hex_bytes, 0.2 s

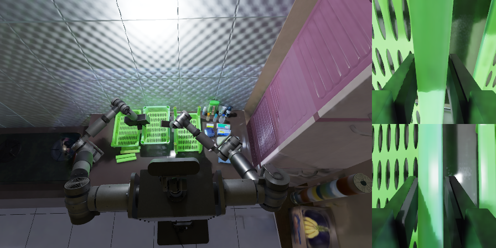R -124 1308 678, -23 86 45, 97 24 3, 16. L -306 1316 673, 17 97 14, -98 18 -4, 16. Camera 1419, 0 89 46, 100 0 0

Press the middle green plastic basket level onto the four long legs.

8B17745EE800800800FFF7F57905CA800800800FFF
